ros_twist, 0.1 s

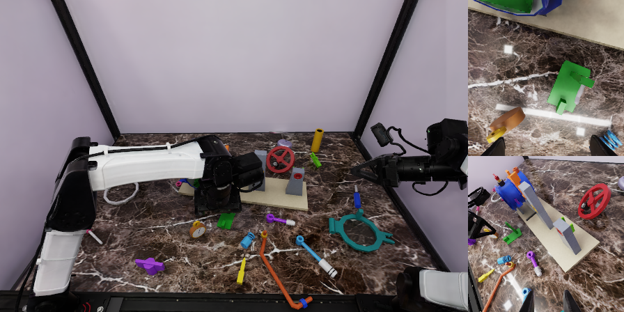R 262 -327 217, 46 76 -47, 67 -64 -38, 24. L 225 42 100, 29 12 -95, 14 -99 -8, 74. Camera -173 -25 634, 76 3 -65, 2 -100 -2

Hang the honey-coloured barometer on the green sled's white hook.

right_twist: {linear: {x: 0.000, y: 0.000, z: 0.000}, angular: {x: 0.00, y: 0.00, z: 0.00}}
right_gripper: {position: 0.024}
left_twist: {linear: {x: -0.050, y: 0.040, z: -0.019}, angular: {x: 0.01, y: -0.30, z: 0.59}}
left_gripper: {position: 0.074}
